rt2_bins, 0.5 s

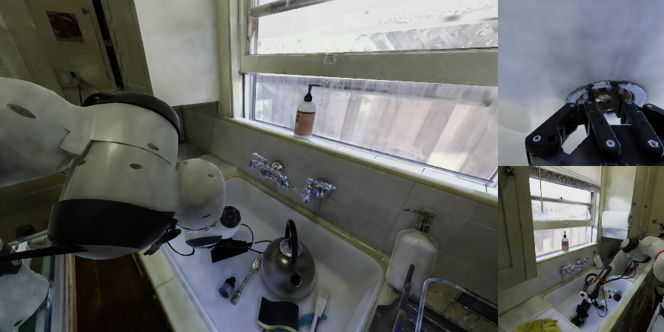R 526 72 -180, 15 53 -84, -95 32 3, 29. Camera 236 -464 501, 58 67 -46, 76 -65 2

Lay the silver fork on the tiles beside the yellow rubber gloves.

0 128 127 130 128 128 128 172
